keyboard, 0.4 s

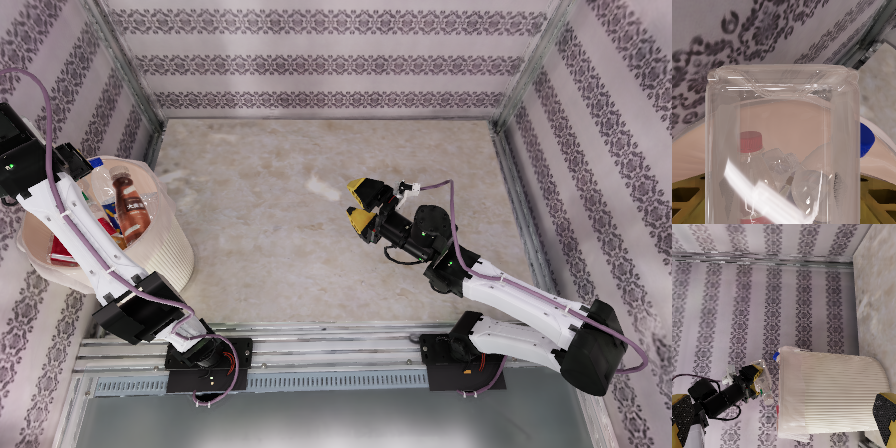R 45 648 425, -79 1 62, 3 100 3, 92. L -519 586 440, -45 72 53, 72 -6 69, 51. Camera 950, 2 87 49, 100 -2 0

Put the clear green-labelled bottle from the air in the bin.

R> r1 L> a3 f4 s1 j1 z39
